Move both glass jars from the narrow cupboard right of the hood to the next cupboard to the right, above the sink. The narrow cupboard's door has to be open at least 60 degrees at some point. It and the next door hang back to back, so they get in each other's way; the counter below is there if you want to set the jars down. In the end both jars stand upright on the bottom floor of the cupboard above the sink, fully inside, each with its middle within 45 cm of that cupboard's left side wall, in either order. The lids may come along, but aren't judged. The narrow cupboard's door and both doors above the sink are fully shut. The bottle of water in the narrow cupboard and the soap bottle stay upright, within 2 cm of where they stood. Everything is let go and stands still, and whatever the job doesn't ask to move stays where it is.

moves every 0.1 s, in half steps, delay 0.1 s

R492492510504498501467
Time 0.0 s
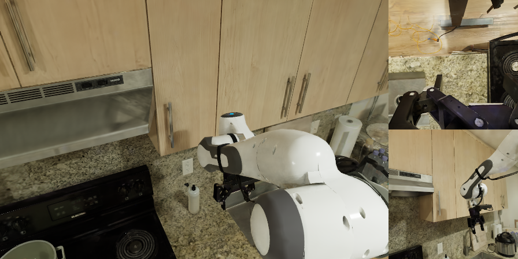C533 R536691413509598483408502462088e548583313

R486482519509496504467
R470462541518492508469
R455442557525488513479
R439420570533484520489
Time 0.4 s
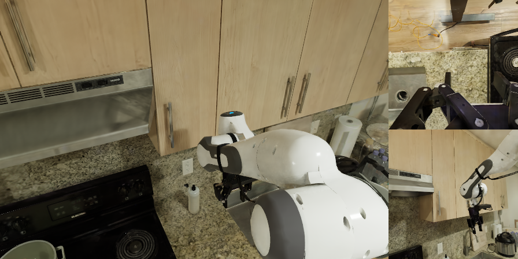C533 R535690416508599488408502461061e548583312

R428404576537482523500
R422396574542482526500
R420392568543484528500
R418390558543486528500
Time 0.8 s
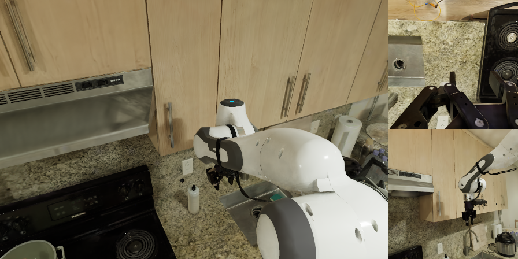C533 R523676429495599511411501454054e550583308

R417390550543488528500
R413388543545490527500
R409388535545494527500
R405390526545498527500
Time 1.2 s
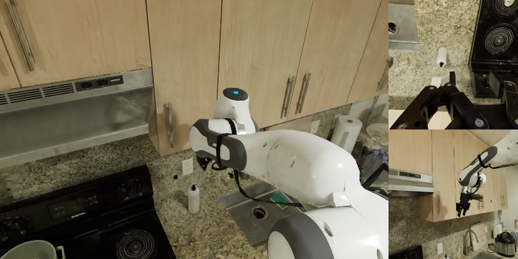C533 R511659438482593533413500450054e552584302

R402392521545502527500
R398398521542506526500
R395404524540510526500
R400428538533510522500
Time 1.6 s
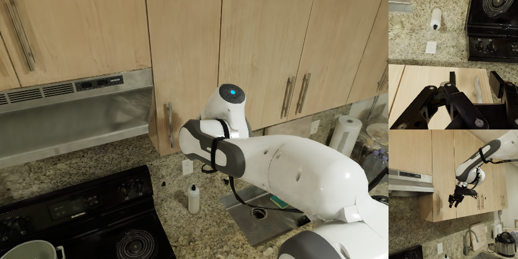C533 R498644443472581551413501451054e553584299

R406448548528510519500
R425484563519510512500
R442510576512508508500
R462522580505506503500
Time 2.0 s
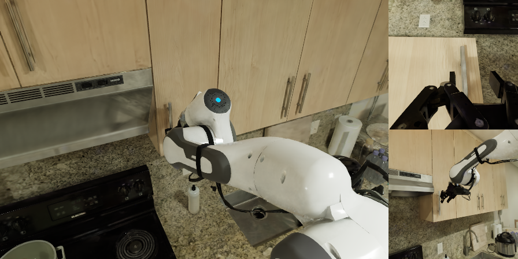C533 R483637449467570564411499455054e550584302

R472524580504506499500
R477520574
R478516568
R479510556
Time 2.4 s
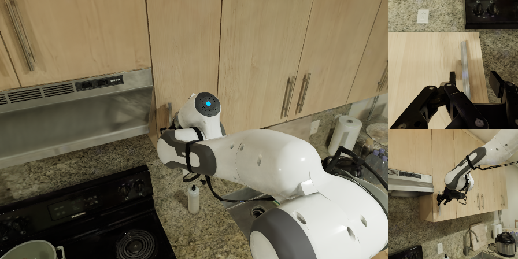C533 R479642458468569565410499456054e545583311

R483506546
R489500535
R493496526
R498492519
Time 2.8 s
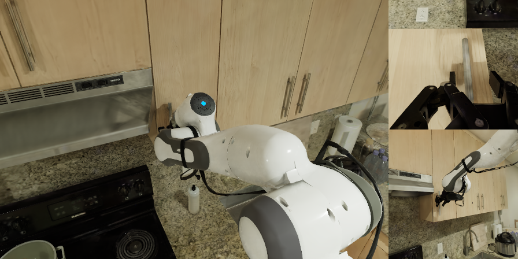C533 R477644462468569565410499457054e543583316

R499492515
R499492513
R499494513
R498496511
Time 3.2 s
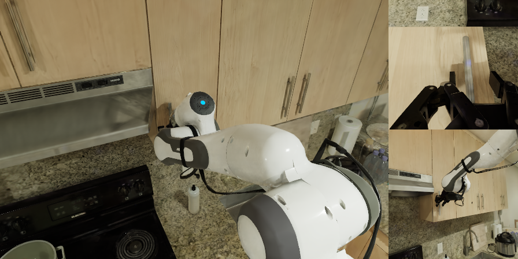C533 R477643463469569565410500457054e542583316

R500498508
R499500504
hold
hold
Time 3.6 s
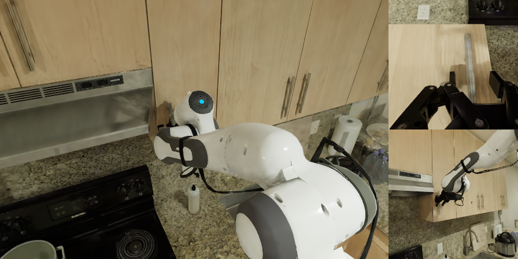C533 R477643464469569566410500457054e542584317

hold
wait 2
R504500499498500500460
R508500498498500500460
R508500498498500500460
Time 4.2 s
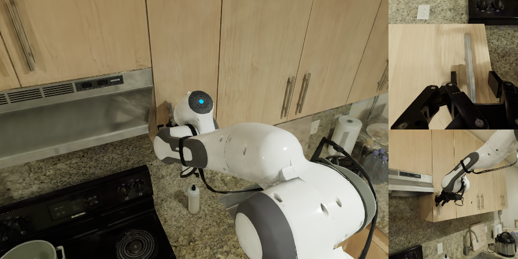C533 R477643464469569566410500457046e542584317

R505500497498500500460
R504500497498498500469
R503500495498498500479
R507500486498494500488
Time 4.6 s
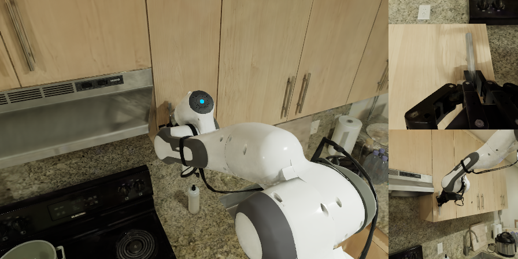C533 R478643464469569566409500458013e542584317

R514500479498492500488
R530500459498484500488
R547500441500478500490
R566500425500472500490
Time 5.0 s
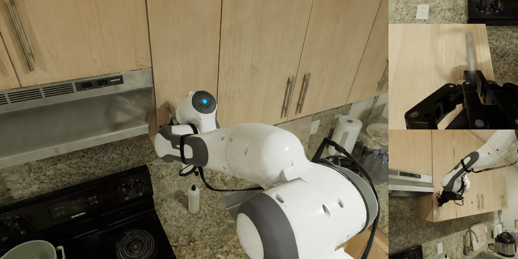C533 R479643463466568565412500453013e544583315

R584500413498468500490
R603500409498464500490
R618500408498460500490
R630500417498458502490
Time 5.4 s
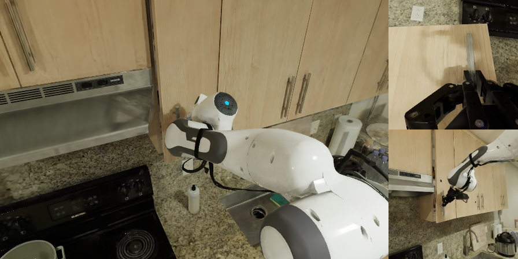C533 R486643454458569559419501441013e552584309

R636500428499458504490
R640500446501458506490
R639500461501460506490
R634500478504460507490
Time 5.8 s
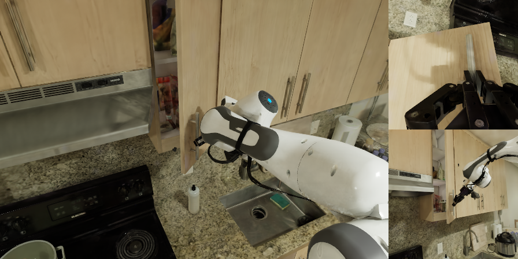C533 R507643443446571545436501423012e567587300

R627500492504460507490
R611500503501462506490
R594500511499464506490
R571500516499468504490
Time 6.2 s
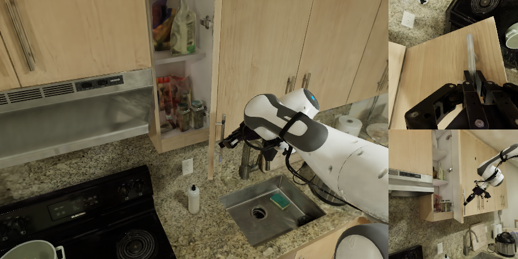C533 R526643442439570538448501414013e574589299

R552500516499470504490
R533500511498476502490
R522500510498480502490
R511500506499486504490
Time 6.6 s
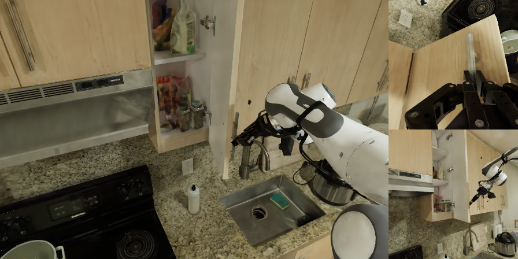C533 R536643445435570530459501409012e575589305

R503500504499490504490
R498500500499492504490
R494500499499494504490
R494500499499494506490
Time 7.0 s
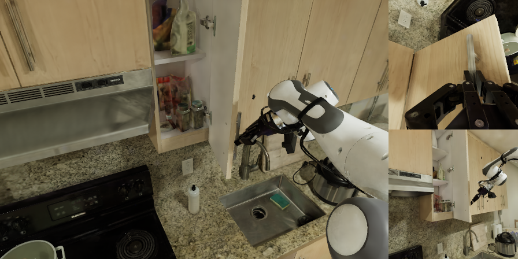C533 R537643445435570529461501408012e575589306

R494500499499494506490
R491500498499494506490
R491500498
R489500498
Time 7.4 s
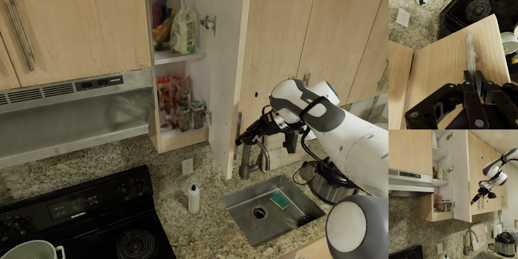C533 R538643445434569528462501407012e575589307

R489500498
R489500498
R491500498
R491500498
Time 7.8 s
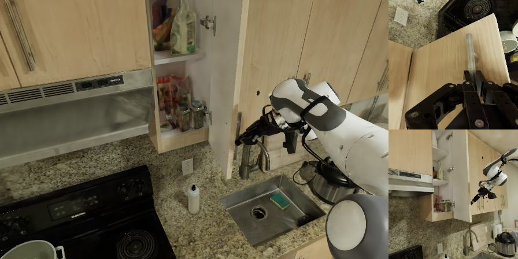C533 R537643445432569527463500407012e575589308

R494500499
R496500499
hold
hold
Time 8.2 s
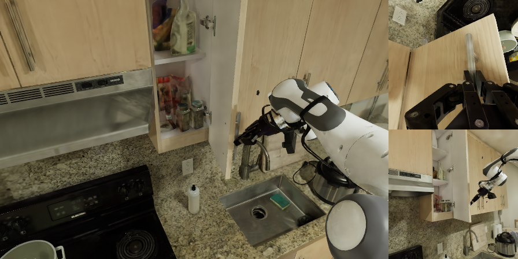C533 R537643445432569526464499407012e575589308

hold
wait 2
R500500502502502498525
R500500502502502498525
R500500502502502498524
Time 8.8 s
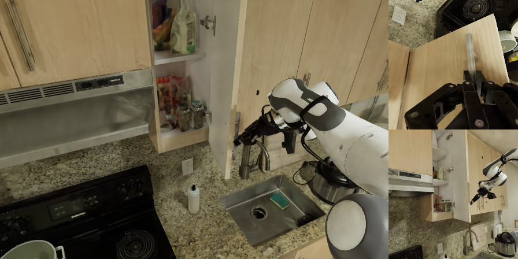C533 R536642445432569526464500407017e575589308

R507502503500504500515
R513504503500504500506
R515506501
R512506499
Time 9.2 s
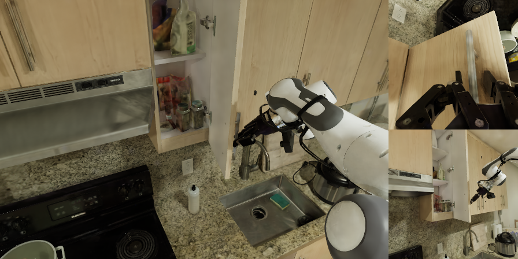C533 R535642445432569526464501407037e575589308

R512504498
R508502498
hold
hold
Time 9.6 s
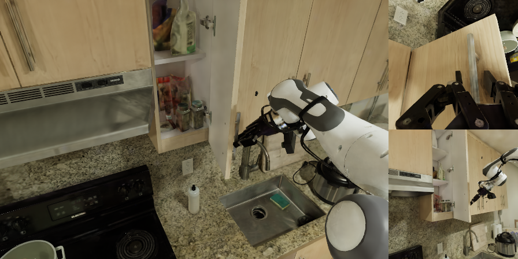C533 R537643445433569527463500407037e575589307

hold
R513492493
R526484486500502500500
R554470476500510498500
R577456465499516496500
R584448472499528494500
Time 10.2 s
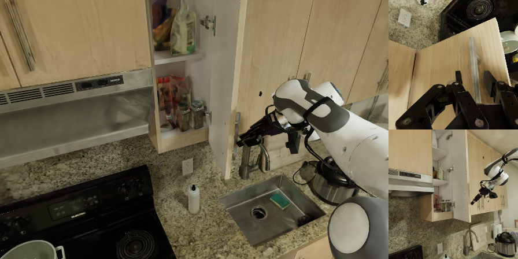C533 R542641445434569530460501408037e576589305

R582446481497538495500
R567454500494546493500
R557464519494550491500
R549476539492552489500
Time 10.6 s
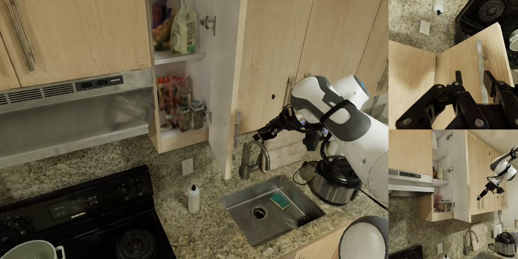C533 R556632444444571543440501420037e575590297

R546484552489552488500
R549492565487554488500
R555496578487554488500
R563496595487556488500
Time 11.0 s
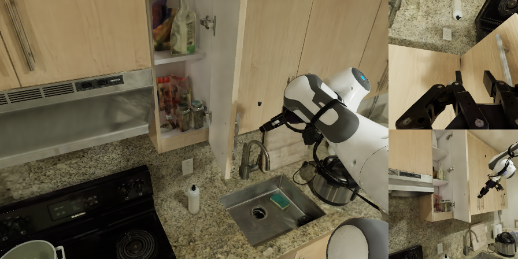C533 R563629451459574554421501438037e569588299

R569496606487556486500
R579500622487556488500
R588502635487556488500
R596506643490552492500
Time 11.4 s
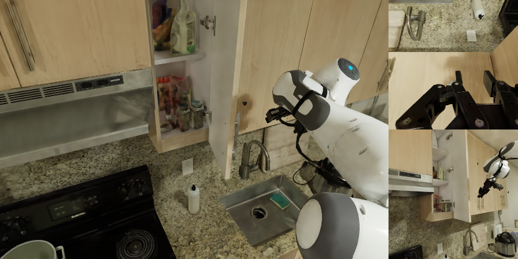C533 R573628464476577559407501462037e561585310

R603508650492548493500
R609510651499542494500
R614512652503536495500
R611514650507528494500
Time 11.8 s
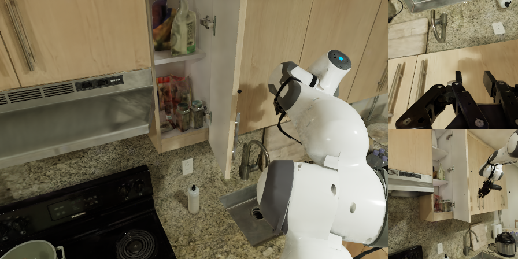C533 R586628480488577562402499481037e553586327

R611518650509520494500
R600526646509510494500
R587534643509504496500
R555542634507496496500
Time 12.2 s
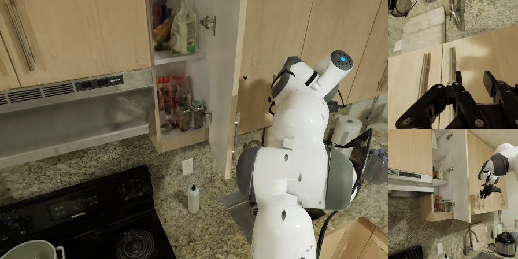C533 R602629498496573569400500494037e548593349

R530548624504492499500
R505544611502492500500
R492540600500490502500
R488536586500492502500
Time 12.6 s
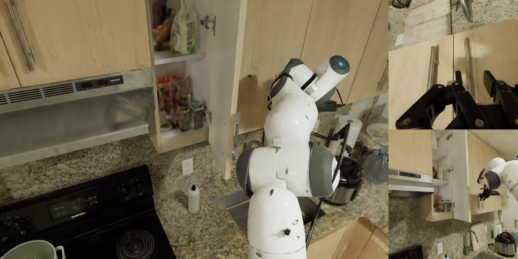C533 R608636514497570571400501494037e551605365

R490532578500492502500
R491530563498494502500
R493526553
R494522538
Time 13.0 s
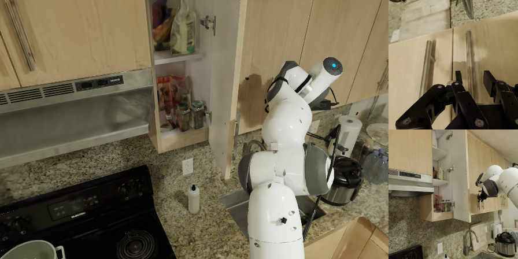C533 R608639522496570571400502492037e554612372

R494516528499496504500
R492514520499496504500
R491512514497496507500
R490512512497496507500
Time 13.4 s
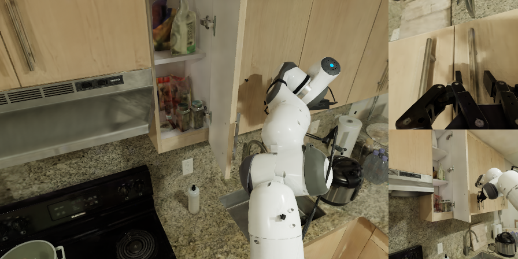C533 R608639524497570572400503492037e555615374

R490514512497496507500
R494512511
R496508509
R497504505
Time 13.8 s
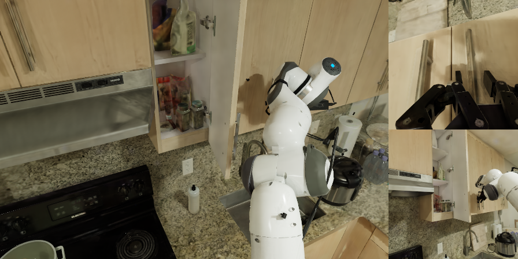C533 R607641525494570571400500491037e556617375

hold
R498496498
R500496498
hold
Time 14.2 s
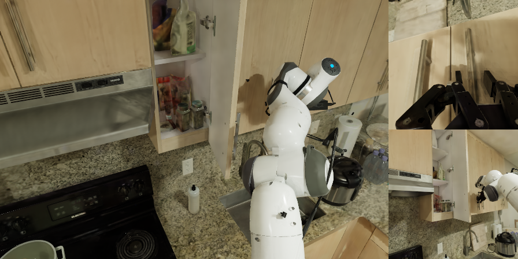C533 R607641526493570571400500491037e557618376

hold
hold
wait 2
R500500498500500500463
R500500498500500500463
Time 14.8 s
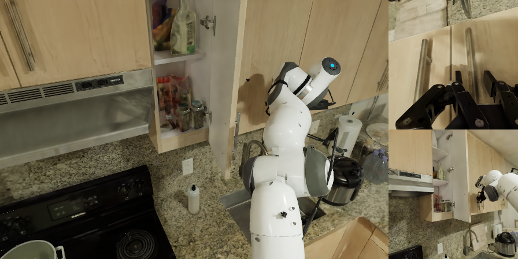C533 R607641526493570571400500491034e557618376

R500500498500500500466
R500500498500500500476
R503500487500504500486
R509500476500506500487
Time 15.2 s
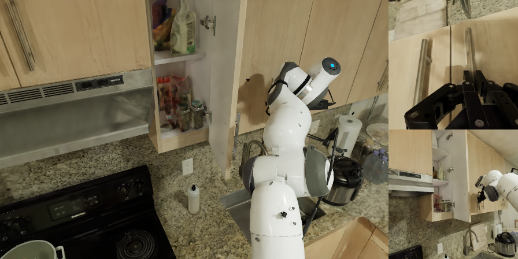C533 R607641526493570571400500491013e557617375

R516500450500512500487
R523502426500516500487
R527502396500522498490
R530500373497526496490
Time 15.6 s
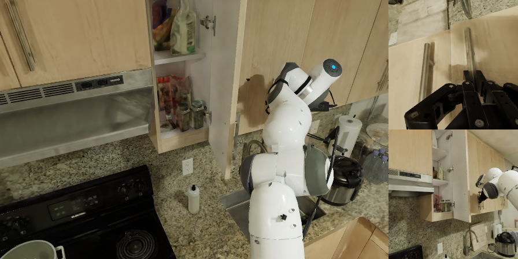C533 R608641521496570571400498496013e553611371

R529500355497530496490
R524500344497532496490
R517500339500532498490
R509500339500530498490
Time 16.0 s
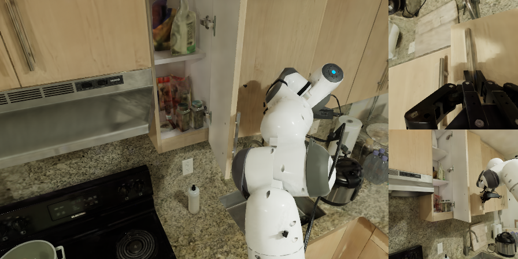C533 R612641507507571570401500510013e547601360

R501498351502524498490
R496498364502520500490
R492498383504512501490
R488496396504508501490
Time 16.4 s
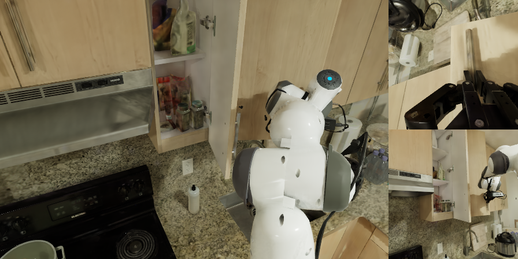C533 R612641487519572566404501526013e547590341

R486496407504504501490
R484496413507504503490
R482496414507504503490
R479496412506506501490
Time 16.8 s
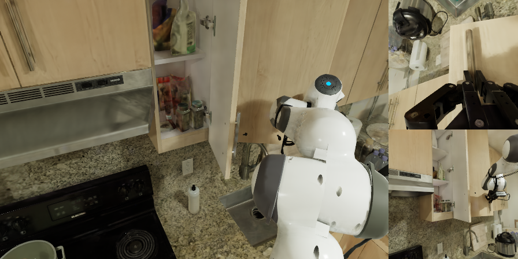C533 R611641476523573565405501532013e554585326

R474496403506508501490
R468496396506510501490
R460496388506514499490
R452496381504516499490
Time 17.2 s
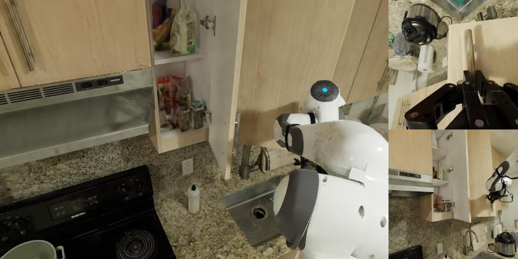C533 R608641466527572564408501538013e558584314

R443496375504520499490
R434496373502520500490
R426496372502520500490
R419496376502520498490
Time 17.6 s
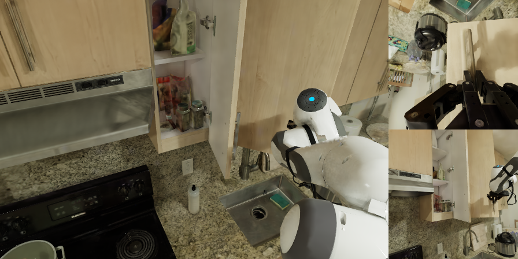C533 R601641451535572560413500550013e556585299

R414496381502520498490
R409496386502520498490
R409496397504516497490
R411496408503514495490
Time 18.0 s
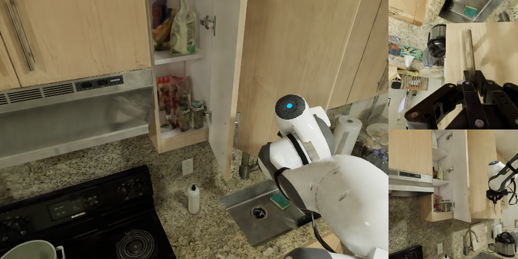C533 R589641434543573554422500562013e550588282

R421496427503510495490
R432496439503508495490
R448496456503504495490
R463496469
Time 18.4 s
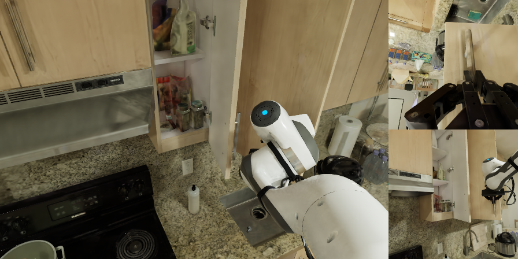C533 R579641425547572551427500568013e547592273

R477496480
R485496487
R492496491
R492496491
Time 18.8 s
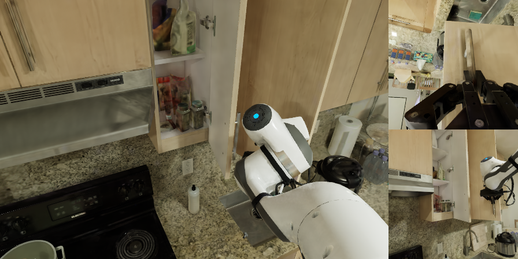C533 R577641423548572551427500569013e546593271

R492496493
R492496493
R494496493
R495496495
R497496496
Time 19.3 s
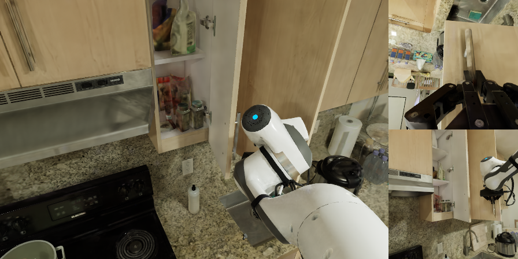C533 R576641423548571551427500568013e546593270

R500496498
R502496500
R504496499
R504496499
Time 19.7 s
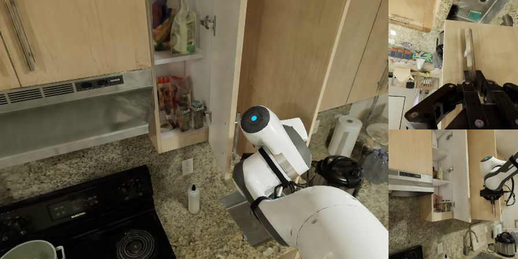C533 R575641422548571551426500568013e546594270

R504496501
R504496501
R504496501
R504496501
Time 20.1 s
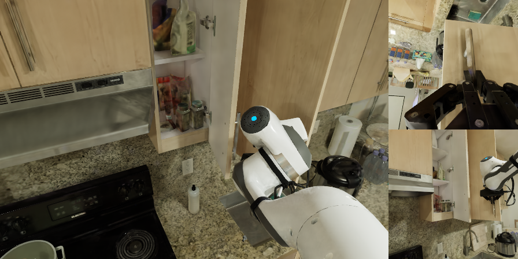C533 R575641422548571552426501567013e546594270

R504496501
R504496499
R504496499
R504496499
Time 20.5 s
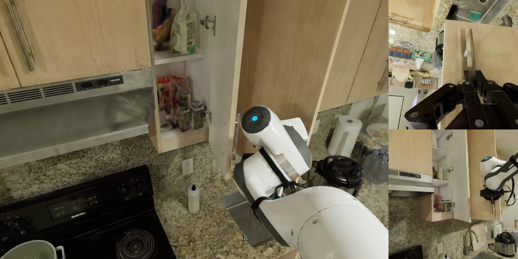C533 R575641422547571552426501567013e546594269

R504496499
R504496499502502502524
R504496499502502502525
R502496500502502502523
R498506502498502500515
